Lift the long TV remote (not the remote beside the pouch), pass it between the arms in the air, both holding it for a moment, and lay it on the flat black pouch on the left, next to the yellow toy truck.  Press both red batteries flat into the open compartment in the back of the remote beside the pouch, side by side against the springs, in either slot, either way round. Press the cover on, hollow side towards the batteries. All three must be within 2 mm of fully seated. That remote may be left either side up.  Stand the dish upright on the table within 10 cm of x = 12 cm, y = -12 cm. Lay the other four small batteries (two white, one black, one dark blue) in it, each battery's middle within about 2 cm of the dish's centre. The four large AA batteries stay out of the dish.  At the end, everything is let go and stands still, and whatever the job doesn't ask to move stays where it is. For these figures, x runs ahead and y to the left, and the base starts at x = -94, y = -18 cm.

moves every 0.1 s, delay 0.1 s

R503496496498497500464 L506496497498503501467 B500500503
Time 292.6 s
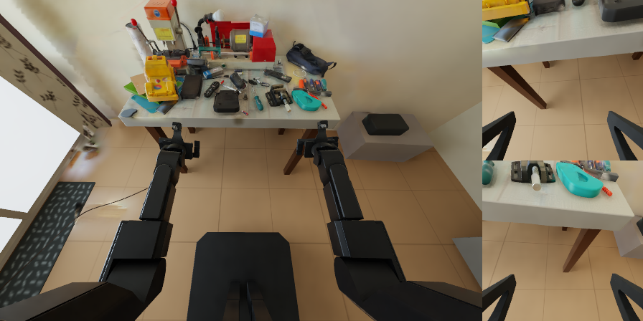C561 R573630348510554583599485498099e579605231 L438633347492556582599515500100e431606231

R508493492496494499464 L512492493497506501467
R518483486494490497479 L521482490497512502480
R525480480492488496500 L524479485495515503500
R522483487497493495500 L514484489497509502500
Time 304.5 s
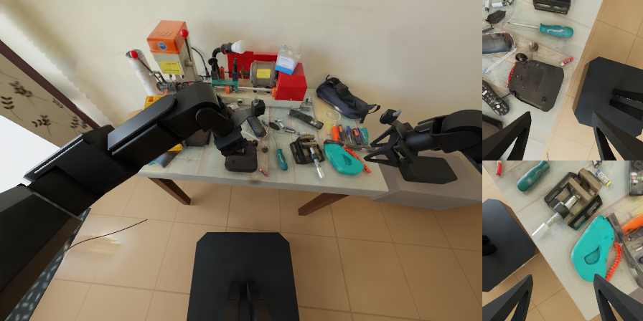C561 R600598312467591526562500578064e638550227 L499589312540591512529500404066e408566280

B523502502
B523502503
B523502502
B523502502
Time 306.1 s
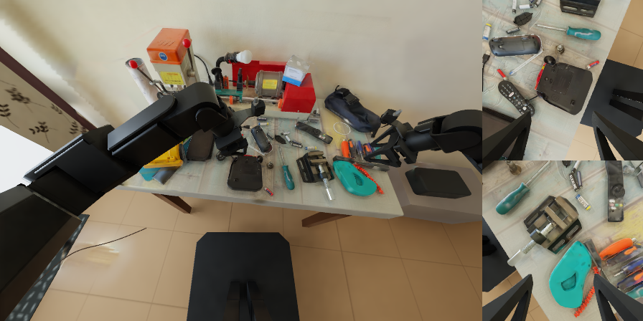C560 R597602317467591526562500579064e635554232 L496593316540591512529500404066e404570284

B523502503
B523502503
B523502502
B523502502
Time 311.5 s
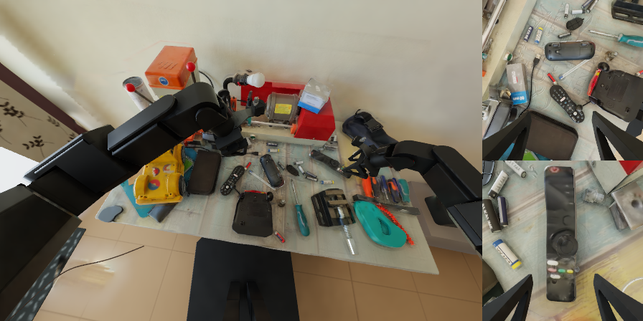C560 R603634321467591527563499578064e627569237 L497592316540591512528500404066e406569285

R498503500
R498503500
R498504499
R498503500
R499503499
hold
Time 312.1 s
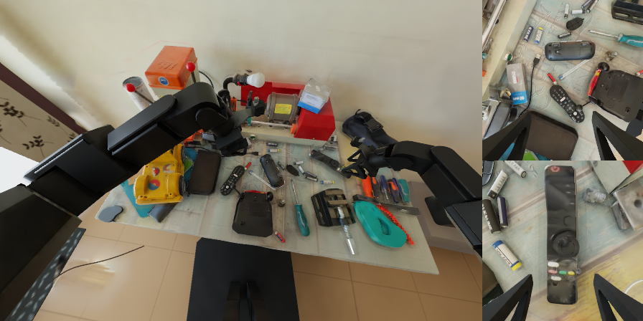C560 R602635321467591527563500578064e626570238 L497592316540591512528500404066e406569285

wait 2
R500509499
R500516497500499500500
R499514496
R500511498
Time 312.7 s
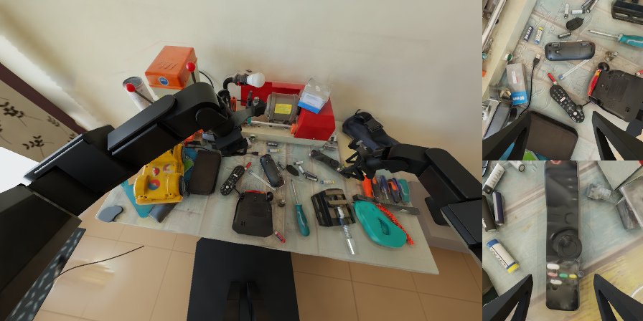C560 R602639321467591526562500578064e626571238 L497592316540591512528500404066e406569285

R501510500
R501507499
R499506500
R501507501
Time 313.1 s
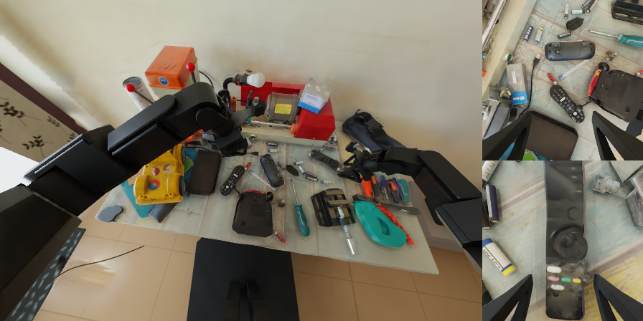C560 R602642320467591526562500578064e625572239 L497592316540591512528500404066e406569285

R500508500
R500508499
R500508500
R501508500
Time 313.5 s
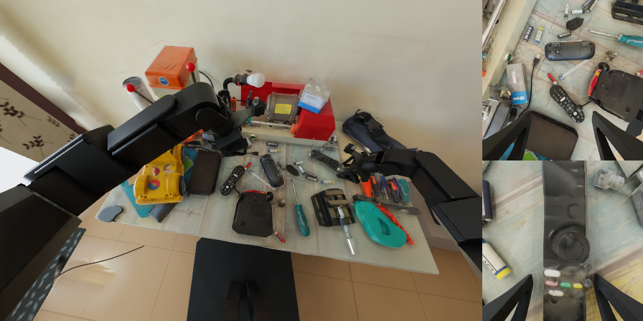C560 R602645320467591526562500578064e624572240 L497592316540591512528500404066e406569285

R500505500
hold
hold
hold
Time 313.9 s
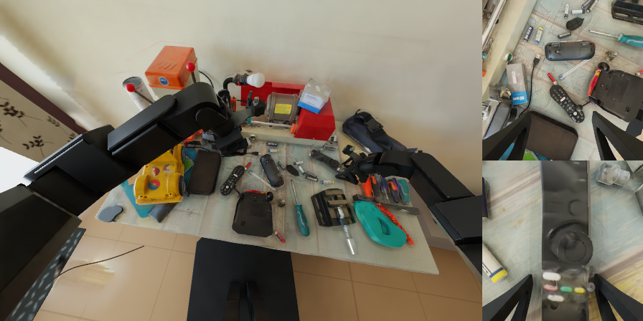C560 R602646320467591526562500578064e623573240 L497592316540591512528500404066e406569285

hold
R500500500500500500492
R500500500500500500492
R500500501500500500485
R500500500500500500485
R500500500500500500485
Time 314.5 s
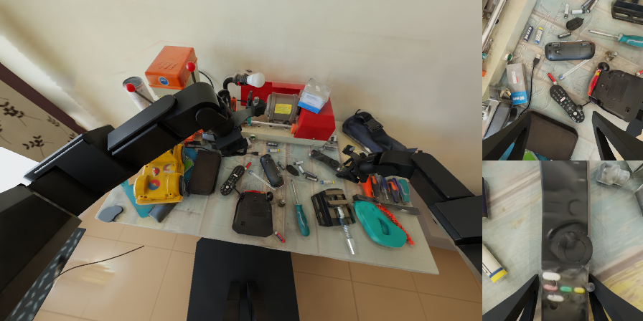C560 R602646320467591526562500578046e623573240 L497592316540591512528500404066e406569285

R500500500500499500485
R500500500500499500485
R501500500500500500492
R501500500500500500492
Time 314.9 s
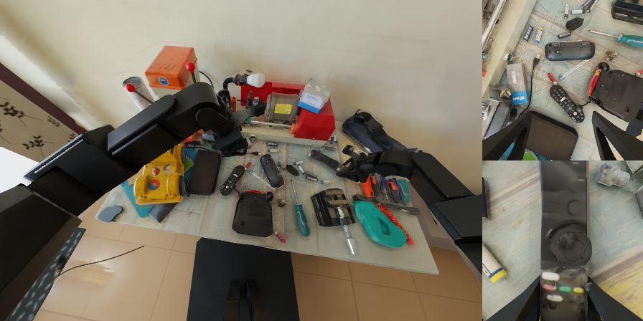C560 R602646321467591526562500579040e623573240 L497592316540591512528500404066e406569285

R501485498500500500492
R500470496
R500474499 Le492483507
R503472496 Le490478510
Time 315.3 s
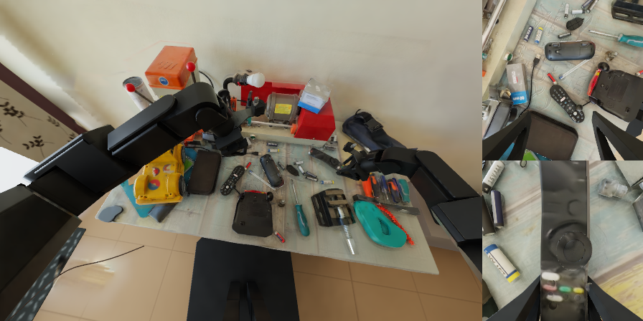C560 R600641320465590525562502579040e624572239 L498592316541590511528499404066e406569285

R500467493 L494499501
R496459492 L498499499
R499470496 L502500497e493480508
R489478492502494499490 L501501497e491475511
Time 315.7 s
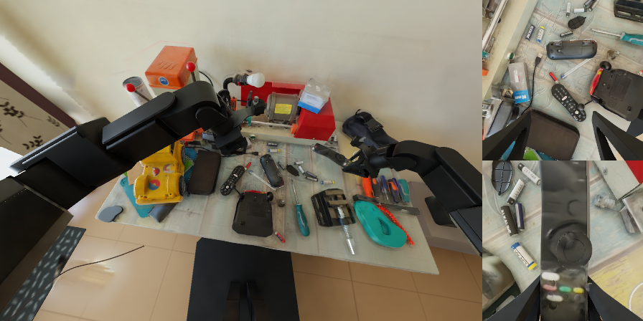C560 R599630318466590525562502578040e627569235 L498592317541591512528500404066e404564288

R477483485500491500490 L495500501
R470481482501488499490 L499498501
R480486487501491499490 L502500499e496482508
R479489487501491500490 L506502496500502497500e496481509
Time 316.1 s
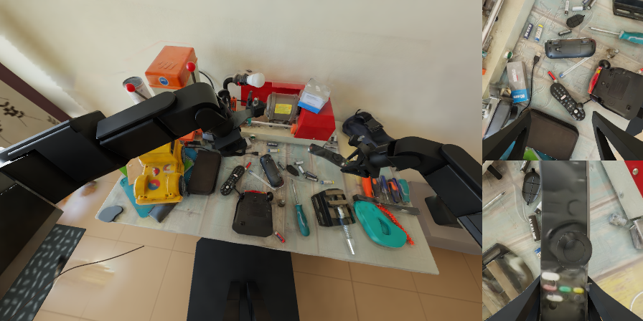C560 R591624315463590522554502584040e629567233 L497592316540591511528500404066e402559290

R475491483500490499490 L504503496502505498500
R467489480501489499490 L508505493500505496500
R475491485501492500490 L506506494499502497500
R474491486501491501490 L510508492499503496500
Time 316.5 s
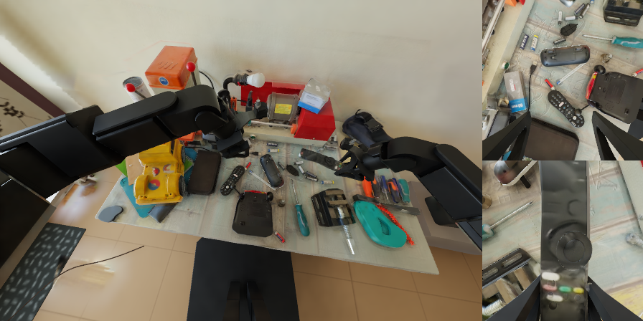C560 R581621310462591518544501590040e629567233 L500592315545589511522501402066e402556291

R471492484500490500490 L516510488499507494500e503501502
R464489481501489501490 L518514485498508493500e505504502
R472491487501492501490 L512511491498505496500
R470491487501491502490 L513512493499504496500
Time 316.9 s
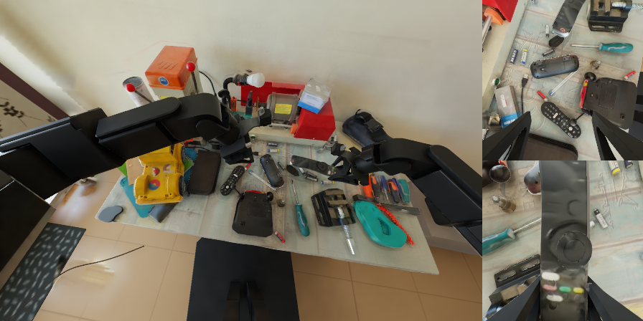C560 R572618304461591513534501594040e628568233 L504593310553585507512500401066e402557291

R466491485500490501490 L518513490499506493500
R462487486502489502490 L519515487498507493500
R469488490503491503490 L514513492498504496500
R476491491502493502490 L515512492498505496500
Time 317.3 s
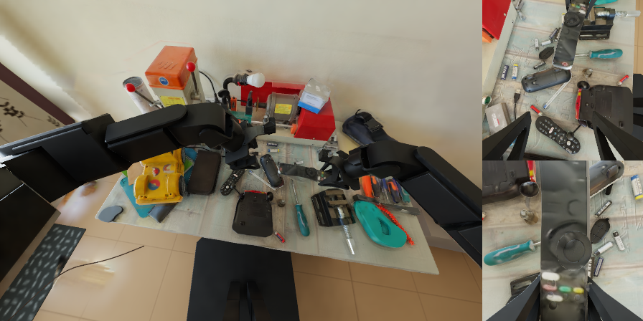C560 R561617299460591508523502597040e627570235 L510595307560580502502501400066e404559291

R480492492501494501490e501497510 L518512490499506494500
R479490493501494502490e501495511 L517514491498505495500
R485491493501494500490 L513513491497504496500
R490493496502496500490 L510510496498502497500
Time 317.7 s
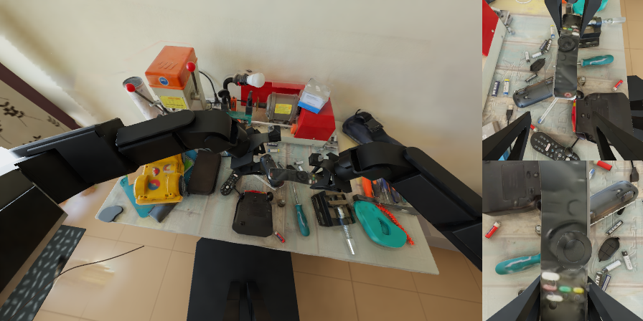C560 R554615296458591505516502599040e626570238 L515597303566575496493501400066e406561291

R494494498 L509510496498502498500
R497496499e505492504 L509510495498502498500
R498496499e505491505 L510509495498502497500
R501496499 L510510495498502497500
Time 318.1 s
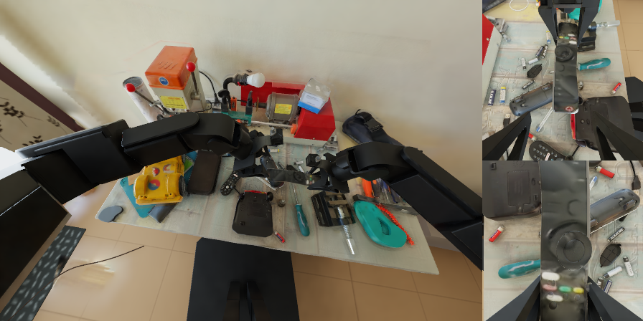C560 R551614295457590504514502599040e626570240 L517597302568573494489502401066e408562292

R504496500 L509510495498502498500
R503496501 L508509496
R502497500 L506508498
R502497501 L504507499
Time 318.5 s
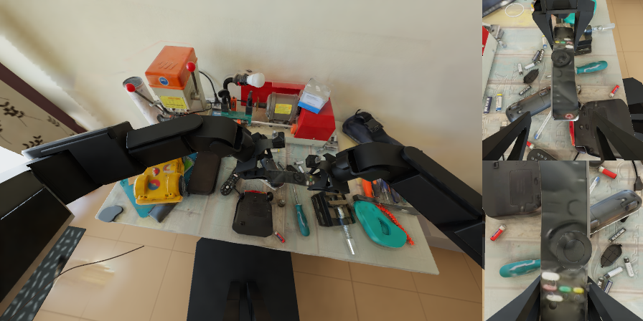C560 R551614295457590504513502599040e626569240 L519598300570571491486502401066e409563292

L504507499
L504507499
L503505499
L501503499
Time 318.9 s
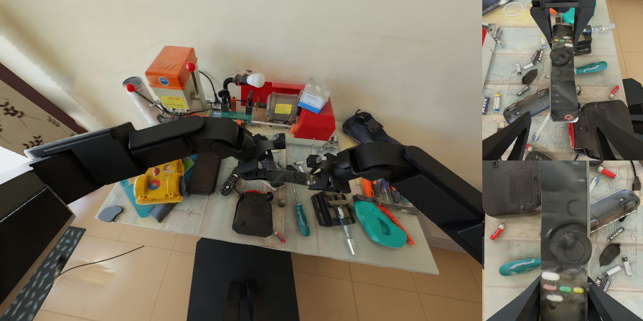C560 R551614295458590505513501599040e627568240 L520599300570571491486501401066e410563292

L500502499
hold
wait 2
L504508499
L509516499
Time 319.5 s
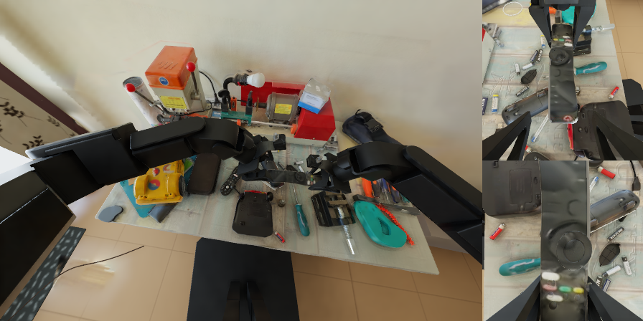C560 R551613295458590505513501599040e627568240 L520600300570571491486501401066e410564292

L511520496
L510517497499499500500
L507514499
L504509499
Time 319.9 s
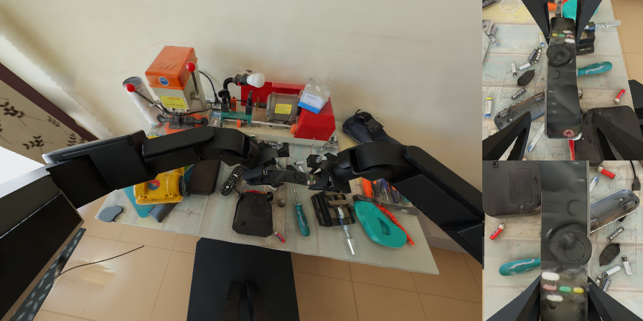C560 R551613295458590505513501599040e627568240 L524607299570571491487501401066e413568291

L504507499
L504506499
L504507498
L504507498
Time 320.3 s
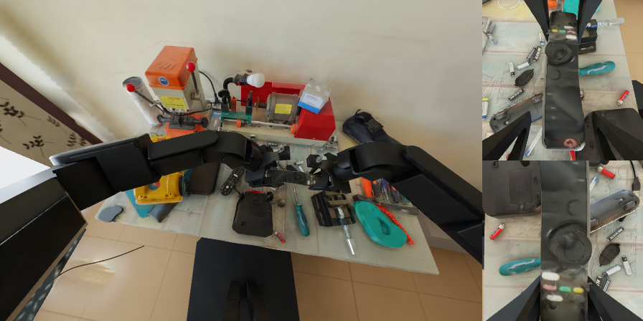C560 R551613295458590505513501599040e627568240 L525610299570571491487501401066e415569291

L504506499
L504506499
L503503499
hold
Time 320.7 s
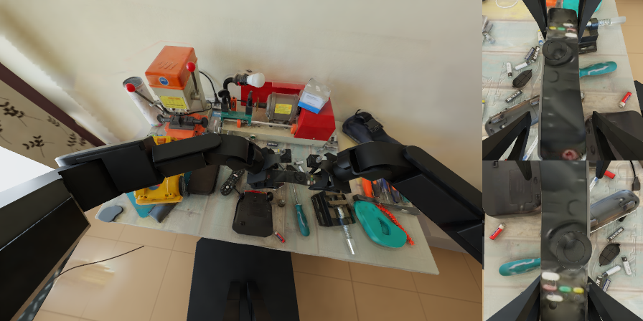C560 R551613295458590505513501599040e627568240 L526612299570571491487500401066e416570291

L500500500500500500491
L500500500500500500491
L501500500500500500482
L500500500500500500482
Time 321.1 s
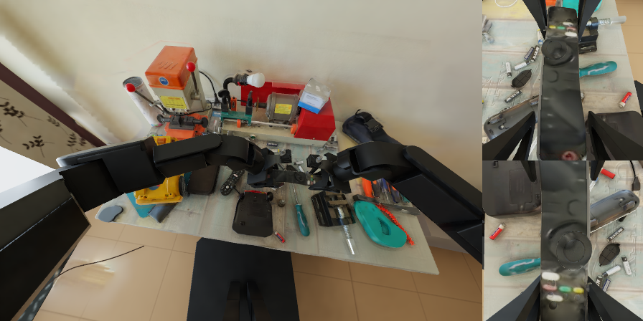C560 R551613295458590505513501599040e627568240 L526613298570571491487500401054e417571291

L500500500500500500482
L500500500500500500482
L500500500500500500491
L500500500500500500491
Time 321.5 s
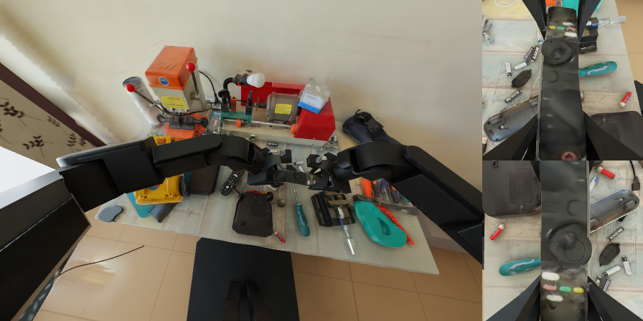C560 R551613295458590505513501599040e627568240 L527613298570571491487500401040e417571291

L500500500500500500491
hold
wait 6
R500501500500500500527
R500501500500500500527
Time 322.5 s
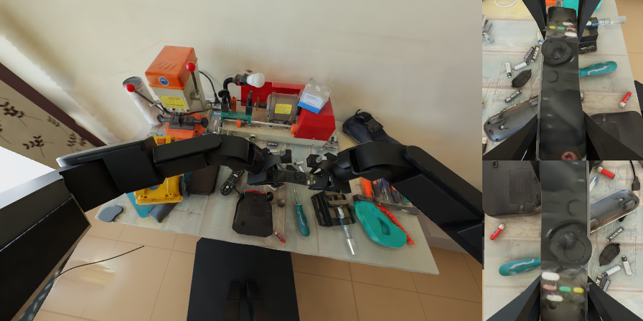C560 R551613295457590505513501599043e627568240 L526613298570571491487500401040e417571291

R500501500499500500519
hold
hold
R500502499
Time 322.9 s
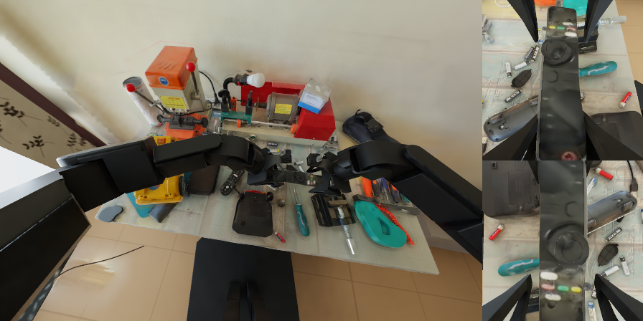C560 R551613295457590505513500599065e627568240 L526613298570571491487500401040e417571291

hold
R505489500
R511477501
R514467507502498499500
R510463509502495500500
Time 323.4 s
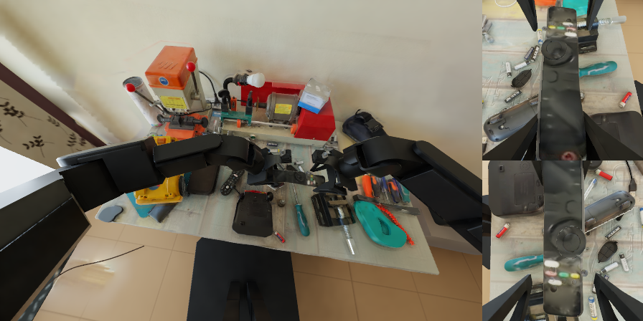C560 R554608295457590503513503599065e629564241 L526613298570571491487500401040e417571291

R503476507502496500500e509476514
R497492505501492500500e503483519 L496500500500496500490
R492500500498484500500 L491501501500493499490
R487500508498484503500 L483502497500489499490
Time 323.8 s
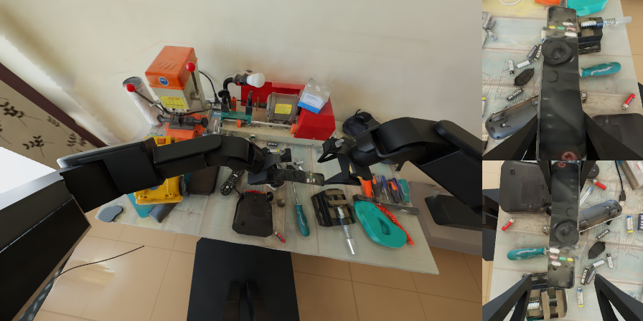C560 R555599297456590500501501600065e632556247 L526614299570571494491500400040e416572289

R482503513498485504500 L474502500501483499490
R479505510497484504500e484501538 L471501499500482499490
R479505512498484503500e483495540 L473500496500483499490
R483504512498483501500 L475498498501483499490
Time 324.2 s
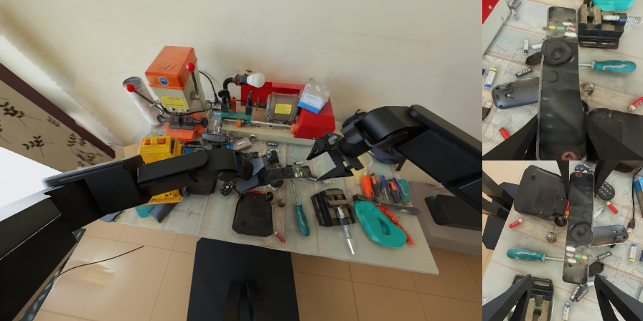C560 R549599300454588487476502597065e627556260 L518617301569571512516500401040e408576280

R480505511498483502500 L474497498500483499490
R478504510498484503500 L474499498500483499490
R479503510497484503500 L474499499501483499490e485510467
R480503511497484503500e474494536 L474500498501482499490e487511467
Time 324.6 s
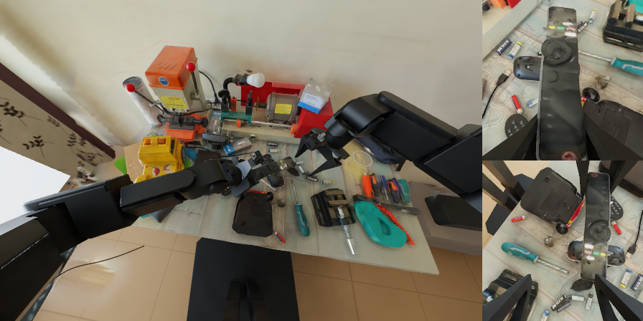C560 R543600303456586474452502588065e619554274 L508618302564571530542501409040e402580269

R480504512498484503500e473490536 L474499498500482498490
R482504512499483501500 L474499499500483499490
R480502511498483502500 L473499502501482500490
R480494510500482502500 L474500500501482499490
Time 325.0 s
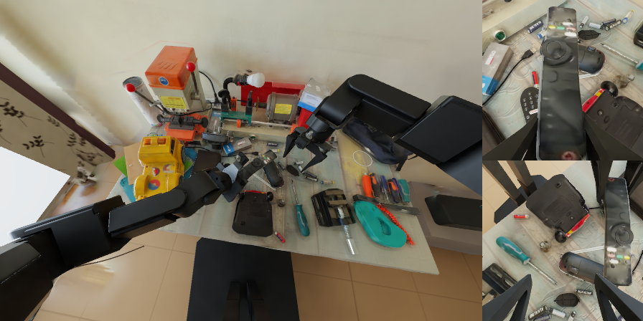C560 R536602306460583460433503574065e610547288 L498620303553571547566500425040e399585258

R478498506500481502500 L474500499500483499490
R478500497498483503500e472479525 L473500499500483500490
R481500495498487502500 L473498502501482500490
R494499500501492499500 L475500501500482499490
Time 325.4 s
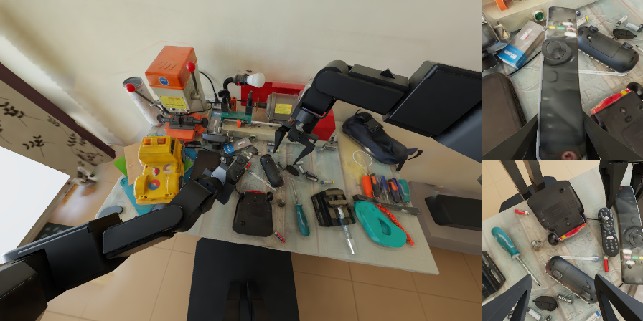C560 R530602310466581452419500558065e601536299 L488622303538571559584501445040e399588249

R496501499e492483508 L477500501501482499490e505510475
R497502497e494484506 L479499502501482498490e508511476
L482501500500482497490
R498500500 L479501502501482499490
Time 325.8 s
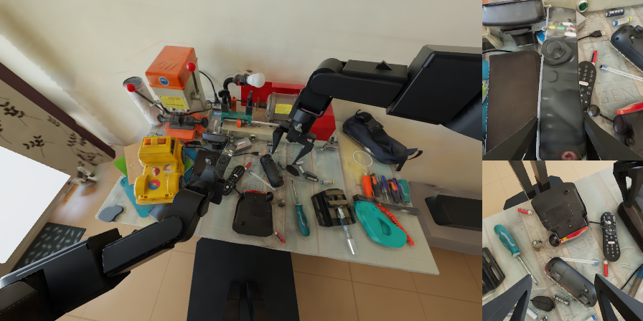C560 R530601310469581451416500555065e598529302 L477624304521571567595501470040e400592240

R497501499 L477503503500482499490
R496500499e492483506 L477512501500485500490
R497500499e491479507 L477518500500488500490
R505500503501499497500 L482517498499493501490
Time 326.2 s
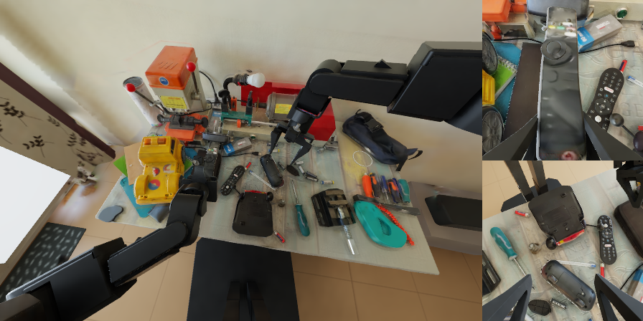C560 R528601309468581450416500554065e598527303 L468626304506570571600499493040e403595234

R500500502 L488516498499497501490
L491515500
Re494485504 L489516498
Re493484504 L489514498
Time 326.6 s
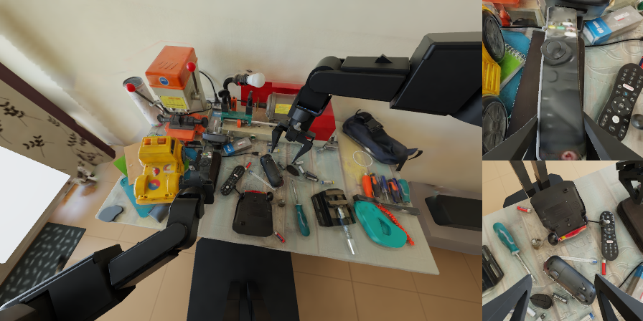C560 R529601310468581451416500554065e596524304 L464632304503570571600499497040e403595230

R503499502 L490510500
R499499501 L492509500
R498500500 L493509500
Re495489503 L494510500
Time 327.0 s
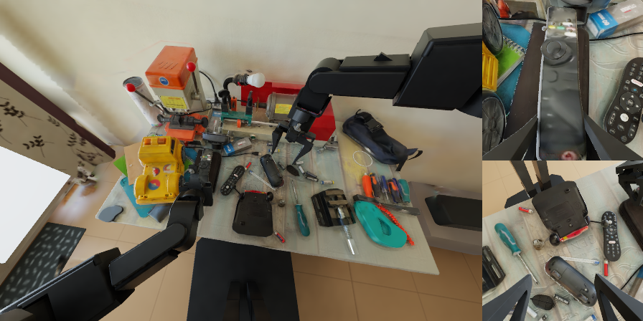C560 R529602310470582451416501554065e595521305 L463635303503570571600499497040e403595228

Re495488503 L495510501
R502499501 L495508501
L495505500500499500527
L497502500500499500527
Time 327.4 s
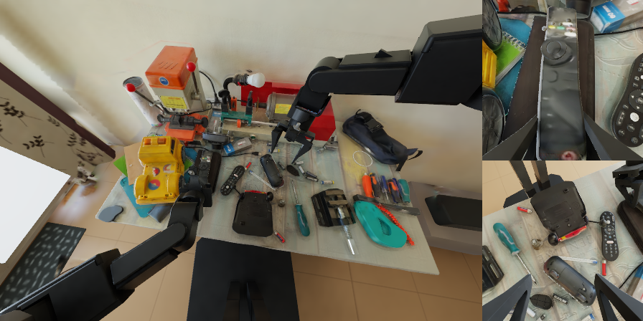C560 R529601310469582451416501554065e594518305 L462638303502570572600500497043e403595227

L497503499499500500520
L499502500
L497503499
L497502500
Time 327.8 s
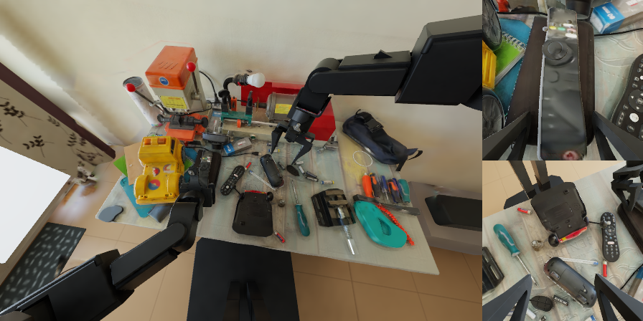C560 R529602310469581451416501554065e594518305 L462638303502570572600499497066e403595227

L497502500
hold
hold
hold
